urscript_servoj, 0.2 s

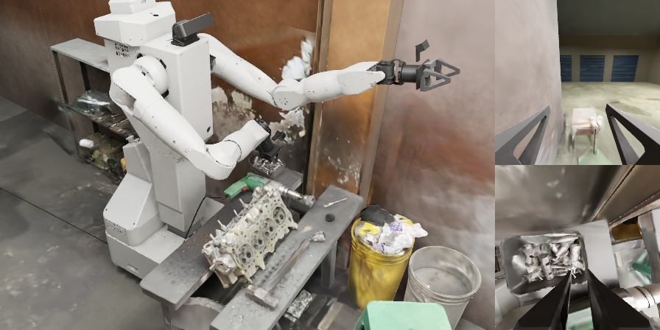R joints -66 -4 107 99 -96 -47 -40, 322 287 93, 15 37 -92, 97 -23 6, 25. L joints 71 4 -12 -49 13 16 -4, 995 178 716, 98 -5 21, -5 -100 0, 89. Camera 1230 -1278 1305, -46 68 -56, 83 56 0
servoj([-1.1496, -0.0645, 1.8695, 1.7335, -1.6689, -0.8239, -0.6944]) # right
rq_move(186) # right
servoj([1.2358, 0.0665, -0.2080, -0.8475, 0.2284, 0.2835, -0.0656]) # left
rq_move(3) # left

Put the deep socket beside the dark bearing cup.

servoj([-1.1386, -0.0559, 1.8736, 1.7156, -1.6550, -0.8146, -0.6855]) # right
rq_move(181) # right
